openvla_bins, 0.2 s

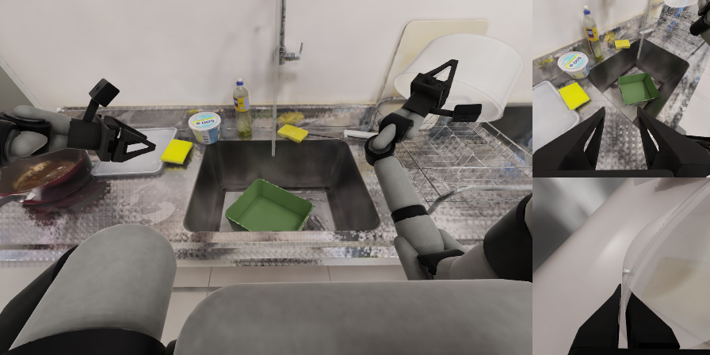R 423 -256 496, 59 -80 -15, 53 24 82, 5. L -277 -80 498, 62 1 78, 69 47 -55, 49. Base. Camera 795, -1 -69 -72

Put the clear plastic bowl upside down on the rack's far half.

128 128 128 128 128 128 0 128 128 128 128 128 128 141 135 127 128
